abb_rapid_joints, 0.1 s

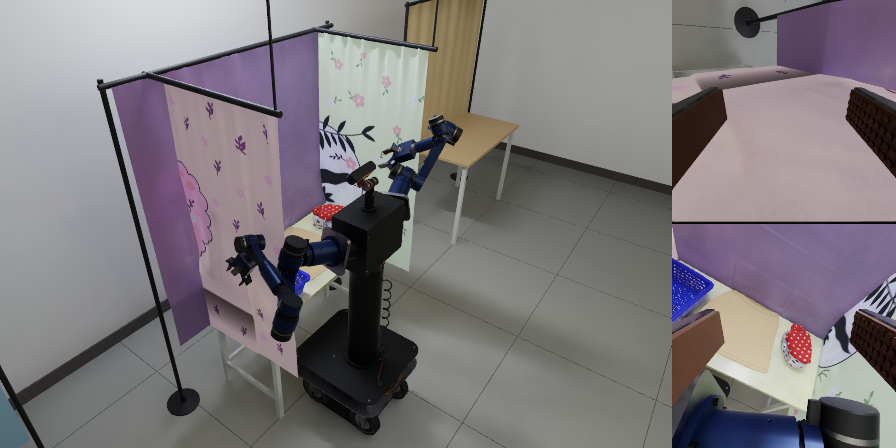R joints 118 50 -92 140 121 58, 49 -238 638, 85 7 -52, 31 -86 41, 75. L joints -11 -57 -153 86 -62 64, 331 450 260, 58 -1 -82, 82 2 58, 75. Camera -1039 1511 1625, 51 -66 -55, -79 -61 0
T_ROB_R: MoveAbsJ [118.3,50.0,-92.2,140.3,120.7,58.3], vmax, fine, tool0;
T_ROB_R: g_MoveTo 75.4;
T_ROB_L: MoveAbsJ [-10.8,-57.4,-152.9,86.3,-62.0,64.1], vmax, fine, tool0;
T_ROB_L: g_MoveTo 75.2;

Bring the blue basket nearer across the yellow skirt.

T_ROB_R: MoveAbsJ [111.0,51.3,-93.9,138.2,115.8,59.9], vmax, fine, tool0;
